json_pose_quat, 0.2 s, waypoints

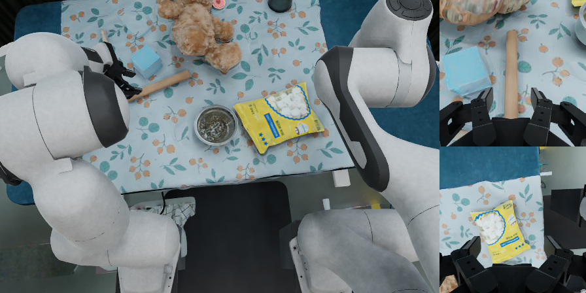R 332 -249 313, 2 2 -100, -100 2 -2, 85. L 476 300 94, 22 -52 -82, -92 -39 1, 52. Camera -49 29 1126, 30 1 -96, -1 -100 -1
{"right": {"position": [0.332, -0.249, 0.313], "rotation": [0.013, -0.701, 0.713, -0.002], "gripper": 0.085}, "left": {"position": [0.476, 0.300, 0.094], "rotation": [0.166, 0.798, -0.525, 0.247], "gripper": 0.052}}

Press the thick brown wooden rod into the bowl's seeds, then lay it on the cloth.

{"left": {"position": [0.479, 0.296, 0.076], "rotation": [0.165, 0.797, -0.525, 0.247]}}
